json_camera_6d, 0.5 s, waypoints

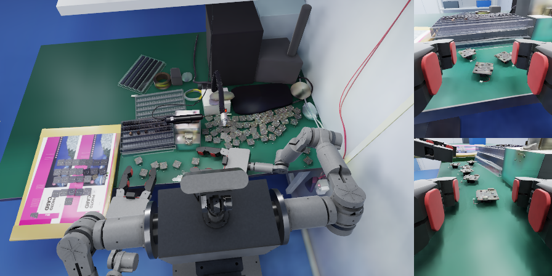R -58 125 1377, -94 -7 34, 24 -84 49, 106. L -344 173 1324, 8 -72 69, 99 10 -1, 106. Camera 1284, -2 -50 -87
{"right": {"position": [-0.058, 0.125, 1.377], "rotation": [-0.250, -0.540, -0.803, 0.239, -0.839, 0.489], "gripper": 0.106}, "left": {"position": [-0.344, 0.173, 1.324], "rotation": [0.061, -0.691, -0.720, 0.995, 0.103, -0.014], "gripper": 0.106}}

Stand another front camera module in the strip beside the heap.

{"right": {"position": [-0.057, 0.128, 1.383], "rotation": [-0.248, -0.536, -0.807, 0.238, -0.841, 0.485], "gripper": 0.106}, "left": {"position": [-0.344, 0.173, 1.324], "rotation": [0.062, -0.692, -0.719, 0.995, 0.103, -0.013], "gripper": 0.106}}
